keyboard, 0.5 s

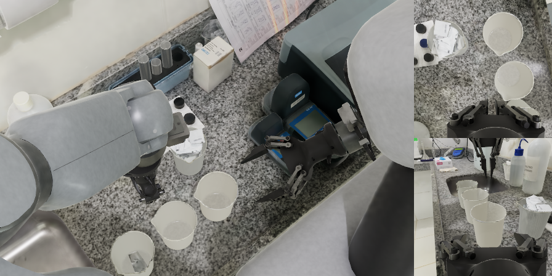R 87 931 420, -85 44 -28, -30 1 95, 89. L -108 883 364, -2 100 3, 40 4 -92, 15. Camera 1016, 0 87 49, 100 0 0

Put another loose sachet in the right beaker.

L> d24 f3 w69 i1 q5
